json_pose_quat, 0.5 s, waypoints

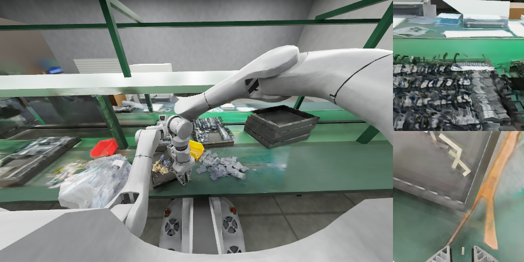R 128 83 24, 0 0 -100, 69 -73 0, 18. L 514 206 121, 90 -3 -44, -3 -100 2, 119. Base. Camera -234 24 570, 84 -1 -54, -3 -100 -2
{"right": {"position": [0.128, 0.083, 0.024], "rotation": [0.001, -0.929, -0.371, -0.001], "gripper": 0.018}, "left": {"position": [0.514, 0.206, 0.121], "rotation": [0.015, 0.848, -0.008, 0.529], "gripper": 0.119}, "base": [0.000, 0.000, 0.000]}

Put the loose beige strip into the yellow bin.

{"right": {"position": [0.128, 0.082, 0.014], "rotation": [0.000, -0.928, -0.372, 0.001]}}
